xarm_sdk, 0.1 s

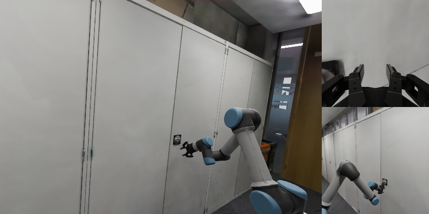R 732 3 149, 82 3 -57, -57 -1 -82, 42. Camera -175 969 638, 80 -60 -9, -59 -80 10
arm.set_servo_cartesian([732.4, 3.2, 148.8, -125.1, 0.3, -88.2])
arm.set_gripper_position(425)

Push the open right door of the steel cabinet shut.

arm.set_servo_cartesian([711.4, 1.3, 165.7, -124.7, 0.1, -88.2])
arm.set_gripper_position(829)
